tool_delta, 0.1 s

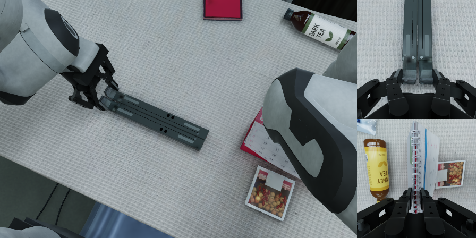R 259 706 247, 0 100 0, -44 0 -90, 13. L -176 852 381, 41 89 -19, -43 1 -90, 49. Camera 885, 0 94 35, 100 0 0

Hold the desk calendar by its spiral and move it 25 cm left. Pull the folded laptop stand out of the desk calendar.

R500500500500500500487 L487521492499500501460
